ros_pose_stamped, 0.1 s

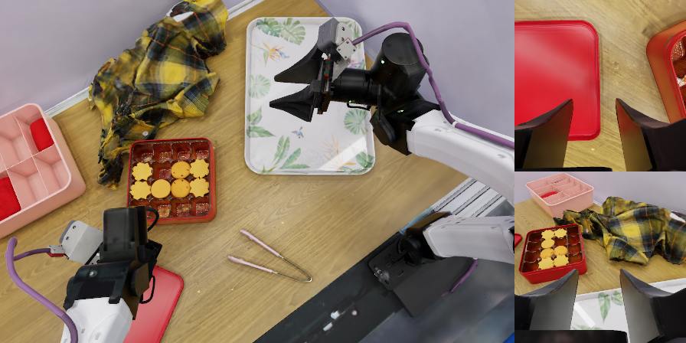R 390 -219 224, 70 72 -3, 72 -70 -1, 51. L 307 185 63, 40 28 -87, 55 -83 -2, 52. Camera 150 -5 752, 24 -16 -96, -58 -82 -1
right_pose: {position: {x: 0.3904, y: -0.2185, z: 0.2238}, orientation: {x: -0.663, y: -0.277, z: -0.639, w: 0.274}}
right_gripper: {position: 0.0507}
left_pose: {position: {x: 0.3067, y: 0.1852, z: 0.0630}, orientation: {x: -0.927, y: -0.277, z: -0.241, w: 0.081}}
left_gripper: {position: 0.0522}

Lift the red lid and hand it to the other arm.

right_pose: {position: {x: 0.3881, y: -0.2189, z: 0.2323}, orientation: {x: -0.656, y: -0.274, z: -0.646, w: 0.277}}
right_gripper: {position: 0.0502}
left_gripper: {position: 0.0524}
